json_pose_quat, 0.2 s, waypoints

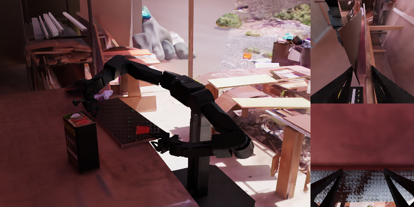R 649 -182 55, -5 -2 -100, 13 -99 1, 99. L 399 189 8, 46 -89 1, 0 -2 -100, 45. Base. Camera 1005 1719 808, -35 -87 -34, -93 38 0
{"right": {"position": [0.649, -0.182, 0.055], "rotation": [0.007, 0.997, 0.065, -0.026], "gripper": 0.099}, "left": {"position": [0.399, 0.189, 0.008], "rotation": [0.166, -0.171, 0.681, -0.692], "gripper": 0.045}, "base": [0.000, 0.000, 0.000]}

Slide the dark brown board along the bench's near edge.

{"right": {"position": [0.659, -0.132, 0.065], "rotation": [0.009, 1.000, -0.019, -0.016], "gripper": 0.100}, "left": {"position": [0.361, 0.188, 0.008], "rotation": [0.198, -0.203, 0.674, -0.682], "gripper": 0.046}}
